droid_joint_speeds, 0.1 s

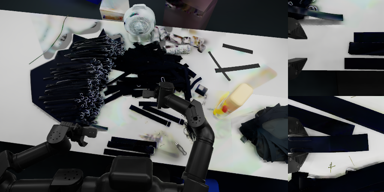R joints -96 -22 122 -73 -45 41 50, 548 -144 13, 0 0 -100, 100 -1 0, 35. L joints -47 96 -57 -151 5 52 -72, 256 315 111, 0 -1 -100, -100 9 0, 42. Camera 79 -48 1267, 39 1 -92, 5 -100 1

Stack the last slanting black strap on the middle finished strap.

[-0.01, -0.05, -0.01, -0.05, -0.02, -0.01, -0.02, 1.00, 0.00, 0.00, 0.00, 0.00, 0.00, 0.00, 0.00, 0.61]
